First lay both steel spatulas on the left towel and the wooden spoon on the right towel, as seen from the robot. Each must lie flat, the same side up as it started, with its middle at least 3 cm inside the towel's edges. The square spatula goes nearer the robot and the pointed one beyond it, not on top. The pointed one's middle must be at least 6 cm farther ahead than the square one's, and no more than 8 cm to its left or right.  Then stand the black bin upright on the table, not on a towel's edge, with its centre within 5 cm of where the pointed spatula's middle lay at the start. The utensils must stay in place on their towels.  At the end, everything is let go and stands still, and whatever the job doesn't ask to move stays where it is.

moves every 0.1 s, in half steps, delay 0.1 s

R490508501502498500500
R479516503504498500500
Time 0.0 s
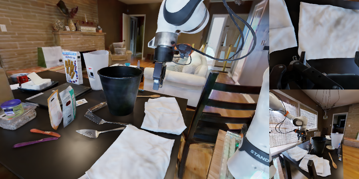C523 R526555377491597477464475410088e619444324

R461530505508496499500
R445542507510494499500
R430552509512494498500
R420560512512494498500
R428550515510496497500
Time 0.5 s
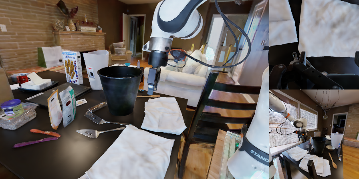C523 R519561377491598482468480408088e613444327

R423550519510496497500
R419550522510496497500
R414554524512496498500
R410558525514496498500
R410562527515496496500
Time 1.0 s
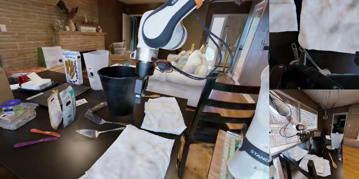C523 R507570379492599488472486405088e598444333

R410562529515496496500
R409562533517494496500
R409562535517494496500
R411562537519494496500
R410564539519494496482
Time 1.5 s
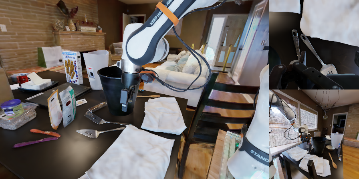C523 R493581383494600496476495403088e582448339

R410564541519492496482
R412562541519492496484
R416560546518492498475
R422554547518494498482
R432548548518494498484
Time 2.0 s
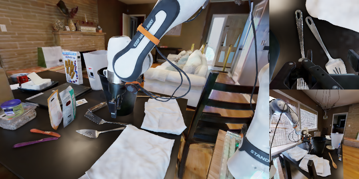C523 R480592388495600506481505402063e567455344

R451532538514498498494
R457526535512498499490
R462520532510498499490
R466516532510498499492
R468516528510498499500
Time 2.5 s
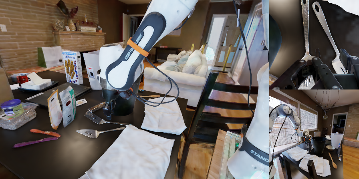C523 R472598392496599511485510402041e558461346

R472514527510500499500
R473514523510500499495
R475512523508500499495
R475512523508500501500
R477510525508500501500
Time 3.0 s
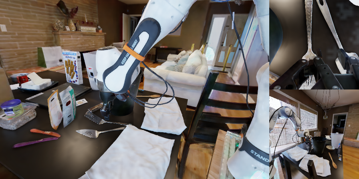C523 R469601394496599514485513402036e555463347

R481506524508500501500
R485504520506500501500
R488500517506500501500
R488500515506500501500
R490500515506500501500
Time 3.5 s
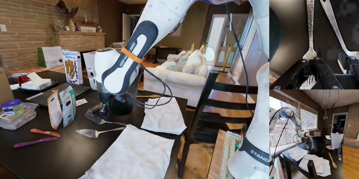C523 R468602396496599515485514402036e553465347

R490500515506500499500
R491500511
R493500507
R498500504
hold
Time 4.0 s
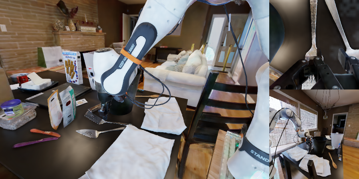C523 R466602397496598517486516402036e552465347

hold
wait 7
R503508504503498504500
R501518512507498511500
R501536522512496518496
R502554531515494524500
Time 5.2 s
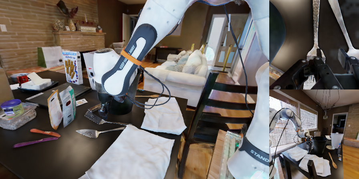C523 R466603399494598519486518403036e551466347

R506562529515494524494
R507558525513496522500
R504542515508498517500
R503530510504500513500
R501522508501500508500
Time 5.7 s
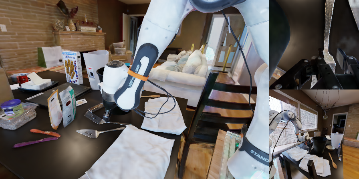C523 R467612405484595527486525404031e547471348

R501518508501500506500
R499518506501500506500
R499518506501500506500
R497516506501500506500
R495514505499500506500
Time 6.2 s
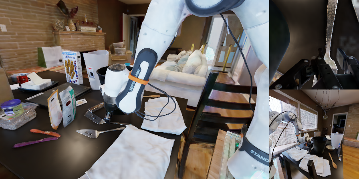C523 R468616406483595528486525404031e545473348

R493512505499500506500
R493510505499500506500
R493512505499500506500
R493512505499500508500
R491512505499500508500
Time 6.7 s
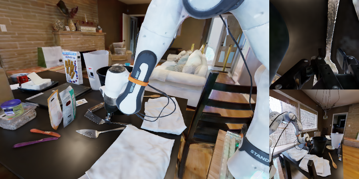C523 R468617407483595528486525404031e544474349

R492510503499500508500
R492508503499500506500
R492506501499500506500
R492504501499500506500
R492504501499500506500
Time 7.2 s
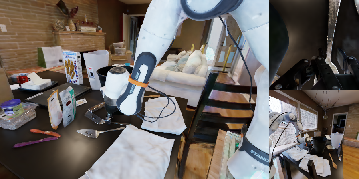C523 R468618407483595528486526404031e544475349

R494504501
R496504500
R498504500
R500504498
R500504498
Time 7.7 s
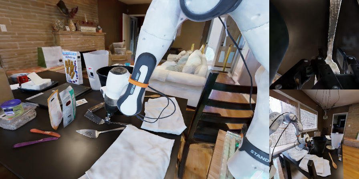C523 R467618407480594528486525404031e544476350

R500504498
R500504498
R500504498
R500504498
R500504498
R500504498
R500504498500500500470
R500504498500500500470
R502504498500500500473
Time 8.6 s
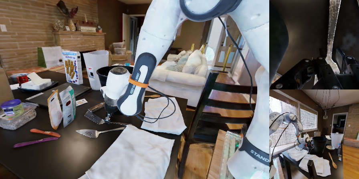C523 R467618407480594527486525404023e544476350

R506498503500500500482
R509494505500502498491
R511494505500502498494
R511496505
R511496505e498502498
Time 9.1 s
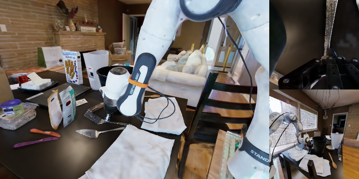C523 R466618406479594527486525404001e544476350

R511496505
R511496505
R511496505
R512496503
R512496503
R512496503
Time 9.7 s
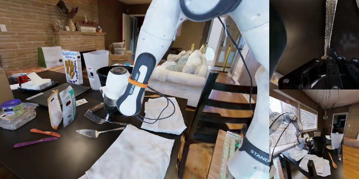C523 R466618407479594527484524404001e544476350

R510496501
R508496499
R506496497
R504496497
R504496497
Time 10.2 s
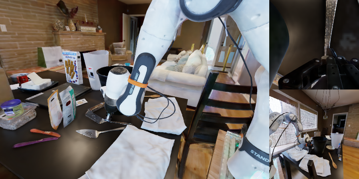C523 R467618408480594528485525404001e543476349

R504496497
R504496497
R502496496
R500496496
R498496498
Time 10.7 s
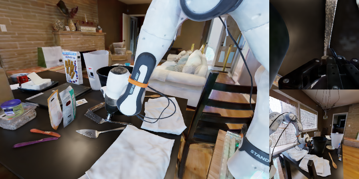C523 R468618407481594528485525404001e544475349

R496496498
R494496499
R494494499
R494494501
R494494501e497506506
R496496501
R496498501
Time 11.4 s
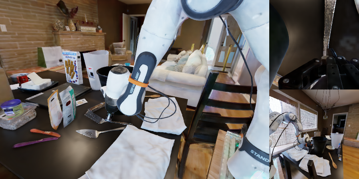C523 R468618407481594527485525404001e544475349

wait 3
R497488494
R496476487
R497460479
R498450471500504500500
R503456472498522502500
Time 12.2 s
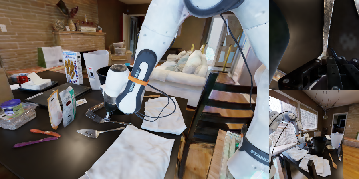C523 R466614406480594527486525404001e545473348

R507466475498538504500
R510476481495550505500
R508484483495554505500
R508486485493558505500
R505486489495558507500
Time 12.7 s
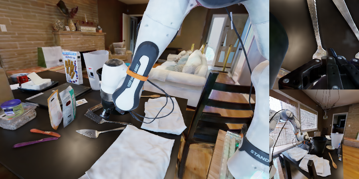C523 R466609402484594529464522409001e546469341

R503486490495560507514
R501486490495560507505
R497486490495560507507
R493484491495558507500
R491484491495558507507
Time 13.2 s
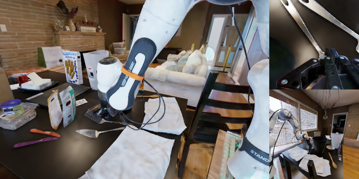C523 R468607399492595530434517427009e546468334

R491484491497560508500
R491486491497560508507
R489488491497560508500
R489490493497558508507
R488492497497558508500
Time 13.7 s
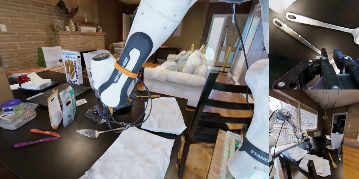C523 R468604395498596528412512455018e546468329

R488494501497558508507
R486496502497558508500
R485500504499558508507
R483502506499560506500
R485504508501560506506
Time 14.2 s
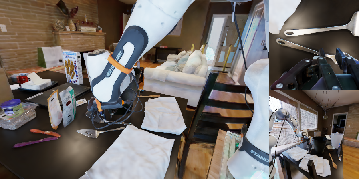C523 R469602393503597523401506488028e546468327

R483506508501560504500
R483506510506558503500
R482506512510558501500
R482506514512558499500
R482508514514558498500
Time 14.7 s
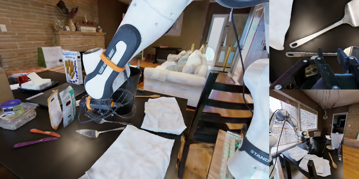C523 R470601393510597520403505524032e544470324

R482508516514558498500
R482508518514558498500
R480508518514558498500
R479508520514558498500
R479508520514556498500
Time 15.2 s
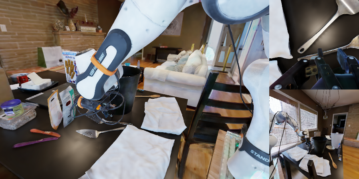C523 R471601394520596520418505557032e540475321

R479510520516556498500
R479512520516556498500
R479512520516558498500
R479512520514556498500
R479512522514556498500
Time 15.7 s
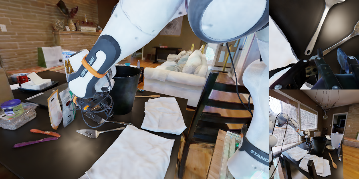C523 R472601395529594517443503582032e536481321

R479514524514556498500
R481516526514556498500
R481518526514558498500
R479518526514558498500
R479518524514556498500
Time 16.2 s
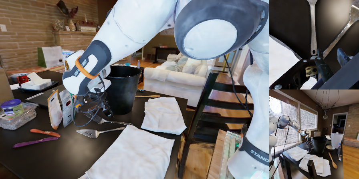C523 R473602398537592511475498597032e532487322

R477518523512556498500
R477518521512554498500
R477520521512550499500
R478518517510534499500
R476518513508520501500
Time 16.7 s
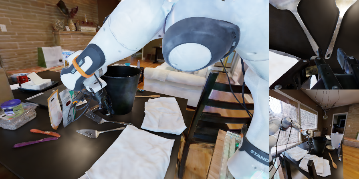C523 R473602401541591503508493599032e529493327

R477516507506510501500
R477514505504506500500
R479514503
R479514505
R483514506
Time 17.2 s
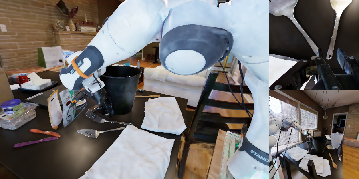C523 R472603401542591502514491599032e528495328

R489510507
R495506505
hold
hold
R500496498
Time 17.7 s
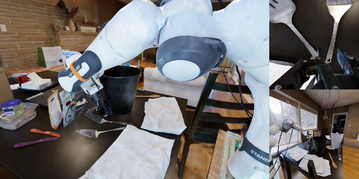C523 R470605402542591504515489598032e527498329

R500496496
R500496496
R502498496
R502498496
R502498496
R502498496
R502498496
R500510504
R497522512
R493538523
R490550529
R488552533500500500500
R486552531e486556518
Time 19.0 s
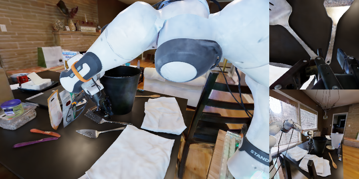C523 R471607404542591502516491598032e527500331

R487548527e486554512
R487542523
R492530519504494499500
R492526517502494500500
R492524515502494500500
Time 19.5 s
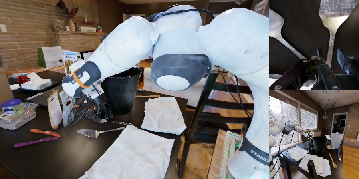C523 R470614406542591501518491598032e525506333

R492522517502494500500
R494522517502494500500
R494522517502494500500
R494522517502494500500e492532497
R492522515502494500500e493534495
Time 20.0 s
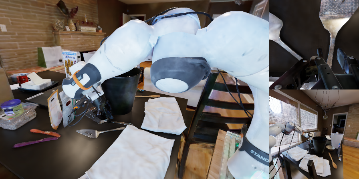C523 R470616406542591501518491598032e525507334

R494520515502492500500
R496518514502492498500
R497514510502492498500
R497510510502492498500
R499508510502492498500
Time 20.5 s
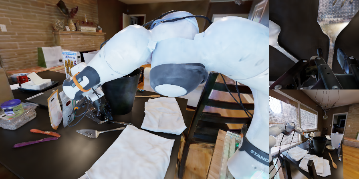C523 R469617407541591500519491598032e525510334

R499508510502492498500
R499508508502492498500
R499508506502494498500
R500506504
R498502504
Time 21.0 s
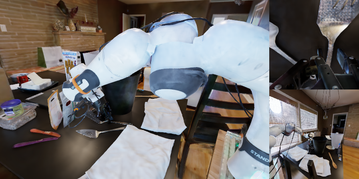C523 R469618408542591503516490598032e524511333

hold
hold
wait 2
R500502500500502500492
R500504500500502500492
R500504500500502500470
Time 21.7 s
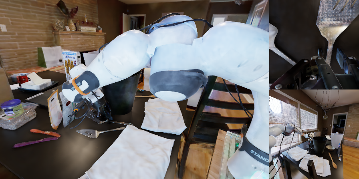C523 R469619408542591504515489598027e524512333

R500504500500502500476
R500504500500502500479
R500504500500502500488
R500504500500502500491
R500504500500502500491
